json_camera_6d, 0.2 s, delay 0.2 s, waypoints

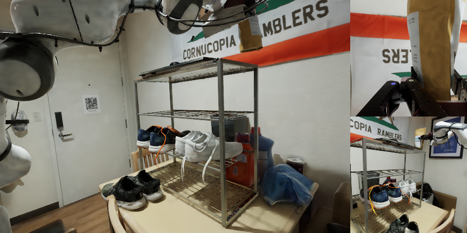R 250 -359 605, 75 -4 66, -66 2 75, 46. Camera 514, -6 -99 -12
{"arm": {"position": [0.250, -0.359, 0.605], "rotation": [0.044, 0.999, 0.009, -0.658, 0.022, 0.752], "gripper": 0.046}}

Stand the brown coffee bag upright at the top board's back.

{"arm": {"position": [0.229, -0.405, 0.656], "rotation": [0.079, 0.992, 0.097, -0.552, -0.038, 0.833], "gripper": 0.006}}
